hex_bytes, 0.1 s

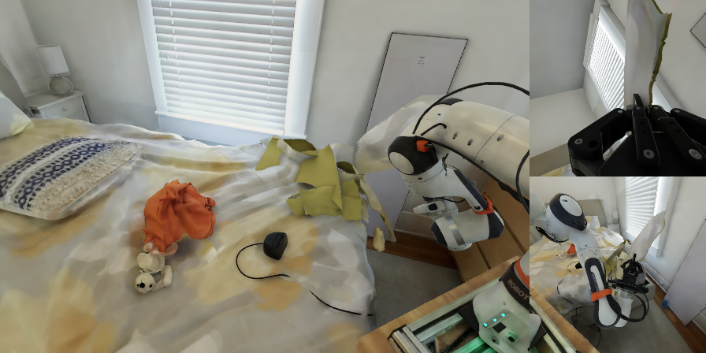R 563 478 879, -37 -65 66, 53 43 73, 5. Camera 712, 2 56 83, 100 -4 0

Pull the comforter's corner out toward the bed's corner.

80E84A7F27A180C849FFF
